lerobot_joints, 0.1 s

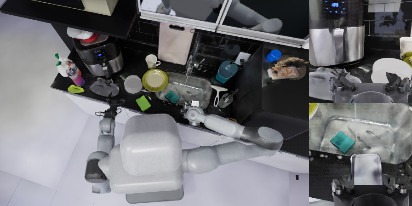R joints 38 6 -94 134 131 -14 62, 366 -301 65, 40 -6 -92, -16 -99 0, 77. L joints 75 -77 -31 -116 -9 28 4, 532 216 105, 95 -13 -27, -13 -99 0, 89. Camera -40 -47 1248, 38 -1 -92, -6 -100 -2
{"right_j1.pos": 37.6, "right_j2.pos": 6.3, "right_j3.pos": -94.1, "right_j4.pos": 133.9, "right_j5.pos": 130.6, "right_j6.pos": -14.2, "right_j7.pos": 61.7, "right_grip.pos": 86, "left_j1.pos": 74.6, "left_j2.pos": -77.0, "left_j3.pos": -31.4, "left_j4.pos": -116.0, "left_j5.pos": -8.8, "left_j6.pos": 28.0, "left_j7.pos": 4.0, "left_grip.pos": 100}

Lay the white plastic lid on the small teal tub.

{"right_j1.pos": 37.5, "right_j2.pos": 6.4, "right_j3.pos": -94.3, "right_j4.pos": 133.9, "right_j5.pos": 130.5, "right_j6.pos": -14.0, "right_j7.pos": 61.6, "right_grip.pos": 40, "left_j1.pos": 74.6, "left_j2.pos": -77.0, "left_j3.pos": -31.4, "left_j4.pos": -116.0, "left_j5.pos": -8.8, "left_j6.pos": 28.0, "left_j7.pos": 4.0, "left_grip.pos": 100}
